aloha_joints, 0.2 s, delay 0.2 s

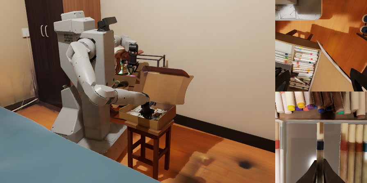R joints -58 -41 96 103 -52 -47 6, 459 0 21, 10 38 -92, 96 -28 -1, 10. L joints -52 81 44 -154 -8 -33 90, 219 268 301, -3 -4 -100, 0 100 -4, 89. Camera 973 -1649 877, -33 88 -34, 94 35 0
[-0.909, 1.407, 0.767, -2.692, -0.139, -0.577, 1.573, 0.99, -1.015, -0.720, 1.681, 1.803, -0.914, -0.826, 0.113, 0.11]

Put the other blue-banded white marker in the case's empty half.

[-0.909, 1.407, 0.767, -2.692, -0.139, -0.577, 1.573, 0.99, -0.993, -0.745, 1.645, 1.903, -0.960, -0.883, 0.034, 0.00]
